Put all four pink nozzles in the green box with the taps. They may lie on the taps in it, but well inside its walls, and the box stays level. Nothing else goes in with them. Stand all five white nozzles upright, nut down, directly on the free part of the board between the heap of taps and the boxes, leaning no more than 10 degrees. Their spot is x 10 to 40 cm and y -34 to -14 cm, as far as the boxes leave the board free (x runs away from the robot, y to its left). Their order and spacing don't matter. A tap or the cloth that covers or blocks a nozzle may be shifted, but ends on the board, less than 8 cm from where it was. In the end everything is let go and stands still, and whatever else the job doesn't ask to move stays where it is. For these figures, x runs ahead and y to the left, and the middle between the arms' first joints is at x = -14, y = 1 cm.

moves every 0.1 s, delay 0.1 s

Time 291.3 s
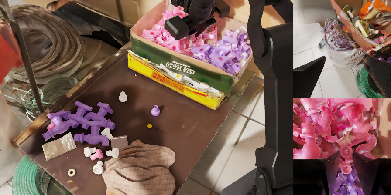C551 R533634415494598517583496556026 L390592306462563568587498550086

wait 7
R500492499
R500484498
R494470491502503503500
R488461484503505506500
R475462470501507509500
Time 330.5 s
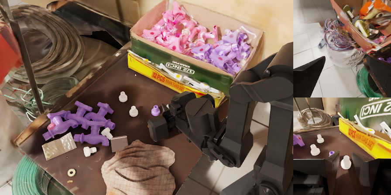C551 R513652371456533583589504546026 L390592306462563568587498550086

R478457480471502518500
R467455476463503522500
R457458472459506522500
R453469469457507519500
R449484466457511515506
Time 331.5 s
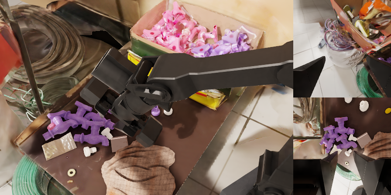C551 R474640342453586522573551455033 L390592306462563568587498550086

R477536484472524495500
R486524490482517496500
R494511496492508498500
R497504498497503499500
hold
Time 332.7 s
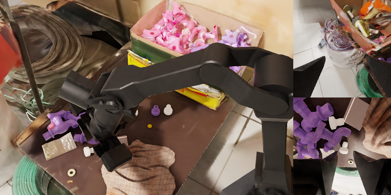C551 R464656337464593504556524421033 L390592306462563568587498550086

R492519501
R496512500
R498504500
hold
R500500500500500500495
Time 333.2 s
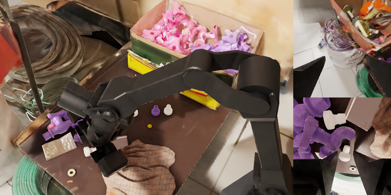C551 R462663337463593504556525421033 L390592306462563568587498550086

R500500500500500500495
R500500500500500500490
R500500500500500500490
R500500500500500500490
R500500500500500500490
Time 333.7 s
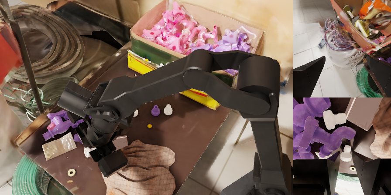C551 R462663337463593504556525421022 L390592306462563568587498550086

R500500500500500500490
R500500500500500500495
R500500500500500500495
R500500500500500500495
R500500500500500500505
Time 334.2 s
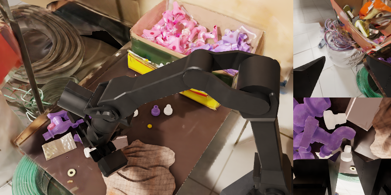C551 R462663337463593504556525421021 L390592306462563568587498550086

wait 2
R501492500
R503484500
R504480500
R504480500
R502487500
R501495499
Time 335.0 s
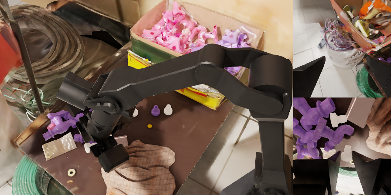C551 R463656337463593504555525421021 L390592306462563568587498550086

hold
hold
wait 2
R503498501504495501500
R508497501508490502500
R517497505519480503500
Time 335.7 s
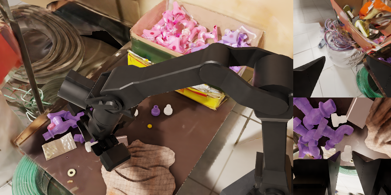C551 R464655337462592504558528424021 L390592306462563568587498550086

R524496509528473503500
R529498515534471501500
R531500520537471500500
R531501523539473497500
R530502524540475494500
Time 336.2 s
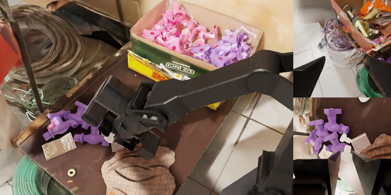C551 R477653344450582528581556480021 L390592306462563568587498550086

R529502525540478491500
R530504525539481489500
R529503526539484485500
R528504527539487483500
R523507525533491483500
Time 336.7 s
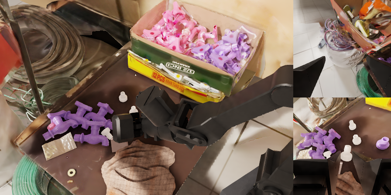C551 R491655356446561558584532545021 L390592306462563568587498550086

R519511521527494484500
R511514514516497490500
R505516509509498494500
R501512504503499498500
R500508501
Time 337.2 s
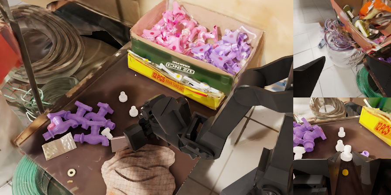C551 R497660365450549571582499558021 L390592306462563568587498550086

R500504500
R501502499
R500500500500500500514
R500500500500500500514
R500500500500500500509
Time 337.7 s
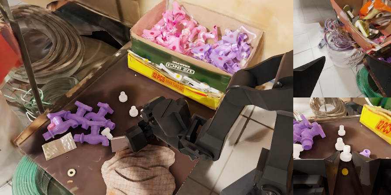C551 R497662365449549571581499559031 L390592306462563568587498550086

hold
hold
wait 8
R501495498
R501489497
R497474494497500499500
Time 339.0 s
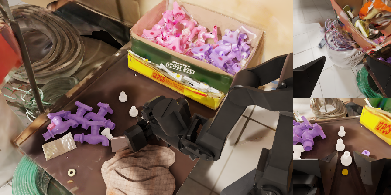C551 R497660365449548571581499559035 L390592306462563568587498550086

R493462492494499498500
R481453490485502501500
R471447489479506506500
R459447487473513512495
R454455485469517513495
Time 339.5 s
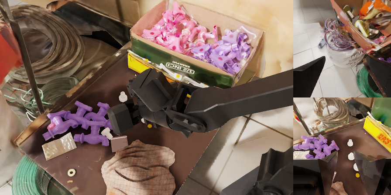C551 R486637359452564560585518549032 L390592306462563568587498550086

R445467483468520513495
R441477482469522512500
R438496482471525510500
R438509482472527509500
R443527483475529510500
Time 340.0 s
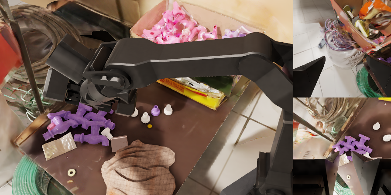C551 R459629351459580543589545500025 L390592306462563568587498550086

R447537484477532513500
R457546487480532514500
R464549490482532515500
R476539493487524512500
R485527496491517508500
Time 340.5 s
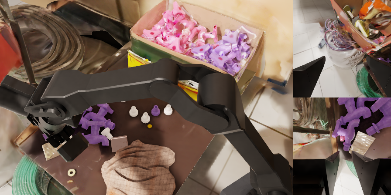C551 R438649344463586535561551440025 L390592306462563568587498550086

R494513498496507503500
R498504500
hold
hold
hold
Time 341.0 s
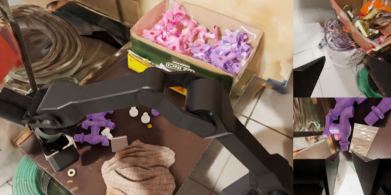C551 R435654344463586535552551431025 L390592306462563568587498550086

hold
R497506503
R494512505499501500500
R492519509498501499500
R490522511
R492516508
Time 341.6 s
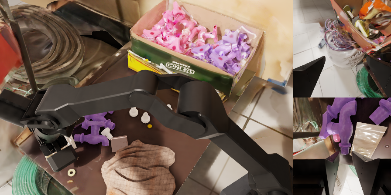C551 R433660346464587534552549430025 L390592306462563568587498550086

R496510504
R499507501
R501506500
R502506499499500499492
R502506499499500499492
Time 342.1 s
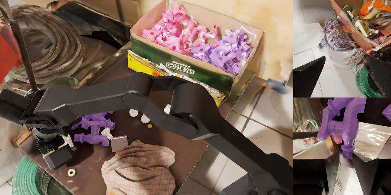C551 R430661348462586534551550430023 L390592306462563568587498550086

R502506500499500498487
R502505500499500498488
R501505500500500499489
R502504500500500499490
R502503500500500499494
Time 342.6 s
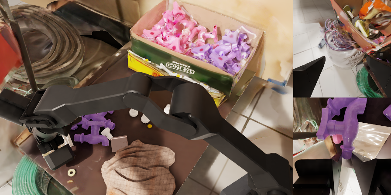C551 R430661348462586534551550430015 L390592306462563568587498550086

R501504499500500499494
R502504499499500499494
R501504500
R501504500
R502504500
R501496501505500502490
R501489500509499504490
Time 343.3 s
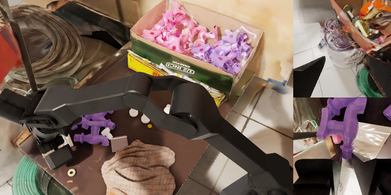C551 R430661348461586534551551430015 L390592306462563568587498550086

R501485500511499506490
R500482501512499507490
R499486501508500505490
R499492501503500502490
R498495501
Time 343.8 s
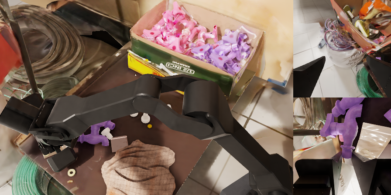C551 R431657348455577546548564440014 L390592306462563568587498550086

R499497501
R498495500
R499496500
R499497501
hold
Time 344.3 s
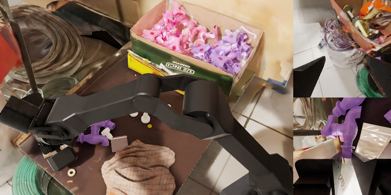C551 R431657348455577546548564440014 L390592306462563568587498550086

hold
hold
R500499495499496501490
R500499490499492502490
R501498480497482503490
R501497471495473504490
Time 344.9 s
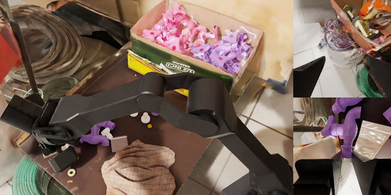C551 R431656345450576541551564443014 L390592306462563568587498550086

R503499466492467501490
R503500465491466499490
R504506471491471497490
R504512476492476496490
R503514486495486496490
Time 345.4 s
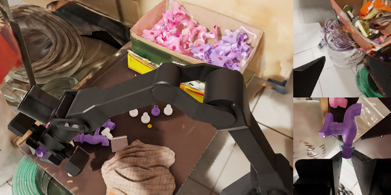C551 R432657330439579499575557465014 L390592306462563568587498550086

R502516494498493498490
R500512497
R501508499
R500503500
hold
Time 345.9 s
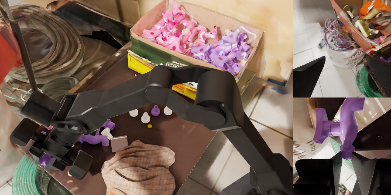C551 R433662327442580490579554471014 L390592306462563568587498550086

R500501500499500499514
R500500500499500500513
R500500500500500500512
hold
hold
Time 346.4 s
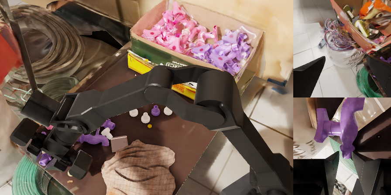C551 R433662327442581489579553470027 L390592306462563568587498550086

hold
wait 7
R503495501
R507491502502499500500
R511486508510493499500
R512483514517487498500
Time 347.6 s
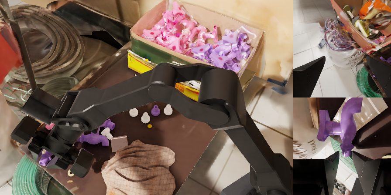C551 R435659328442581490580554473027 L390592306462563568587498550086

R510485523527478495500
R507488529533472493500
R506494532535468490500
R505498532535467488500
R505501530532468487496
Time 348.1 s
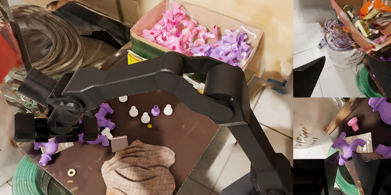C551 R439654340451587506582544536027 L390592306462563568587498550086

R505503528530470485500
R503503521521478488500
R502503514514484492500
R501502506506493496500
R500501502
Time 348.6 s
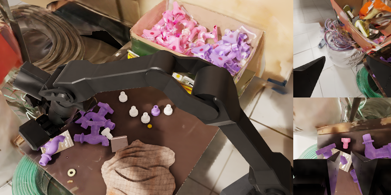C551 R440655351461590521562509578022 L390592306462563568587498550086

hold
hold
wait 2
R497505502500504501500
R493512503499508500500
R490517506500509500500
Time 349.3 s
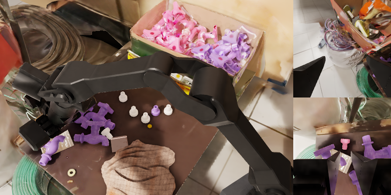C551 R440657352462590522564508576022 L390592306462563568587498550086

R488520507500507500500
R492516506500503500500
R495510503
R498503502
hold
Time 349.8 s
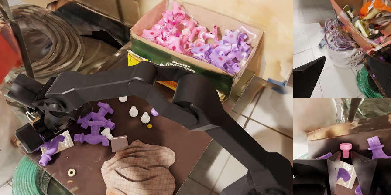C551 R436664354464590525570508571022 L390592306462563568587498550086

R500501500500500500495
R500501500500500500495
R501502499500500500490
R501501499500500500492
R500501500500500500495
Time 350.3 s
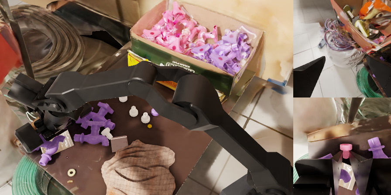C551 R436664354464590526570508571013 L390592306462563568587498550086

R500500501500501500494
R501501500500500499495
R500500500500500500495
R500500500500500500505
hold
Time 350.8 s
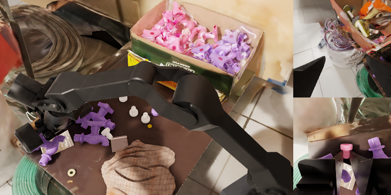C551 R436664354464590526570508571010 L390592306462563568587498550086

hold
hold
R501492498
R503484497
R504480498
R503477497
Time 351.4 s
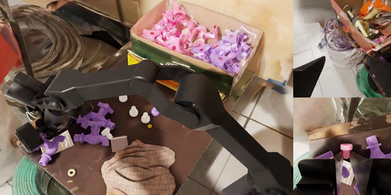C551 R437661353465590525570507571010 L390592306462563568587498550086

R502486499
R500494500
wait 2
R499498501
R499498501
hold
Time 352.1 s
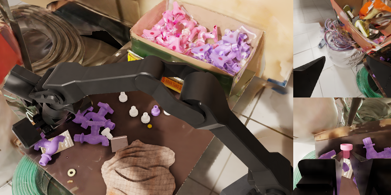C551 R437657353464590525570507571010 L390592306462563568587498550086

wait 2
R507495504499501500500
R513490507499502499500
R528479517498505498500
R538471522497507498500
R546465528497509498500
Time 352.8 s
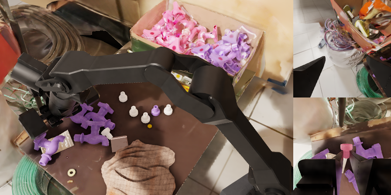C551 R444650357467591525573508568010 L390592306462563568587498550086

R549464529497510498500
R551465529496511498500
R551466529496512498500
R551467530496513498500
R551468530497513499500
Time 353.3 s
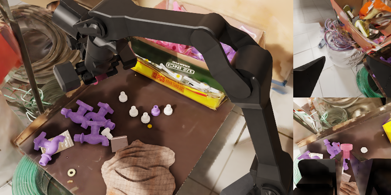C551 R468632373475593526585508552010 L390592306462563568587498550086

R553471531497514499500
R554473531497514500500
R555476532496516500500
R556479532497516500500
R557485533497517501500
